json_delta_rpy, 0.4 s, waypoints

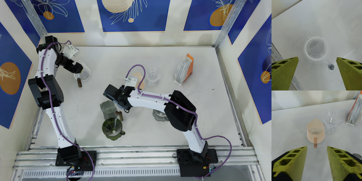R 343 15 123, 76 -24 -60, -29 -96 2, 49. L 506 359 129, 34 -30 -89, -59 -81 5, 92. Camera -170 3 967, 51 -1 -86, -2 -100 -1

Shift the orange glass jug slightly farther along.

{"right": {"rotation": {"roll": -0.2, "pitch": 0.1, "yaw": 0.0}, "grip": 0.51}, "left": {"position": {"x": -8.0, "y": 2.7, "z": 42.4}, "rotation": {"roll": 0.5, "pitch": -2.6, "yaw": -0.1}, "grip": 1.00}}
